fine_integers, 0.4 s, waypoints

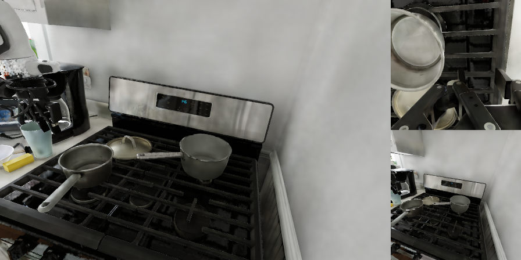R 436 22 175, 12 -12 -99, -12 98 -13, 42. Camera 123 -601 486, 83 34 -43, 42 -90 11
43581,2249,17476,-1998,30212,-1878,4212

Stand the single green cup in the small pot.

46814,12304,17265,-614,30502,1609,4149
